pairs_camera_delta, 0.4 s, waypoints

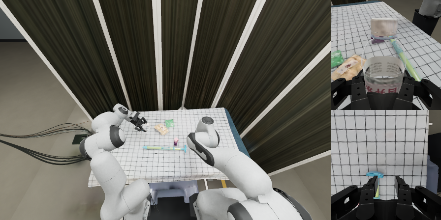R 242 269 975, -1 64 77, -2 77 -64, 31. L -175 167 1143, 77 60 23, -38 71 -59, 49. Camera 1141, 0 -64 -77

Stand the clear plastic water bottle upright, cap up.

R: position x=+0 y=+0 z=+0 rotation rx=+0.0 ry=+0.1 rz=-0.5 grip=+1 | L: position x=+3 y=+13 z=-14 rotation rx=-3.7 ry=+6.0 rz=-11.9 grip=-40
